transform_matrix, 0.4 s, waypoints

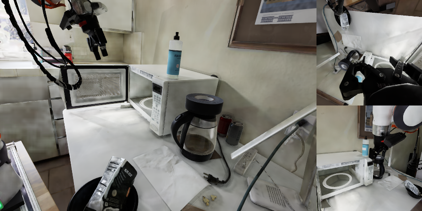R 426 147 387, 17 -31 -93, 16 94 -29, 88. Camera 59 -511 468, 71 60 -37, 67 -74 8
matrix: -0.972 0.162 0.171 0.426 0.103 0.945 -0.312 0.147 -0.212 -0.285 -0.935 0.387; gripper: 0.088

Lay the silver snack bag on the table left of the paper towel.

matrix: -0.982 0.139 0.130 0.407 0.091 0.943 -0.320 0.110 -0.167 -0.303 -0.938 0.359
